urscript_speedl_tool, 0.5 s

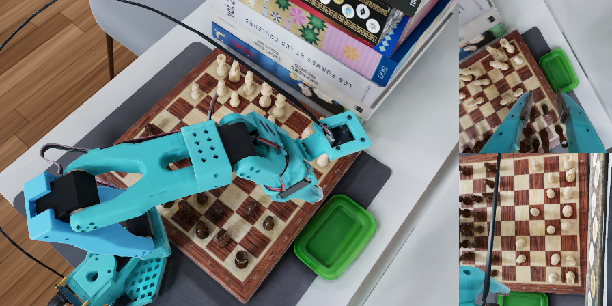R 89 434 181, 52 83 20, 35 0 -94, 23. Camera 548, -1 89 45, 100 1 0

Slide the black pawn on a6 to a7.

speedl(in_tool([-0.113, 0.025, -0.010, -0.03, -1.08, 0.20]), a=5)
rq_move(205)
